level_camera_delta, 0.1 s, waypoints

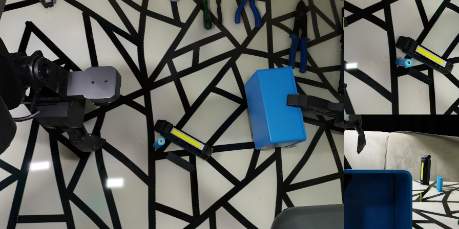R 444 691 221, -97 16 20, 17 99 2, 3. L 4 682 147, 43 90 -1, -3 0 -100, 70. Camera 853, 21 95 24, 98 -22 0

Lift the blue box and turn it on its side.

R505520506498500514497 L500499500500500500501
